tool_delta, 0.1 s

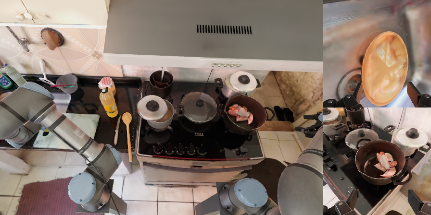R 648 728 406, -49 70 51, 72 0 69, 88. L -906 1096 642, -57 77 27, -73 -63 27, 80. Camera 1062, 2 83 55, 100 -2 0

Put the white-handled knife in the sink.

R500500500 L500500483500500500499
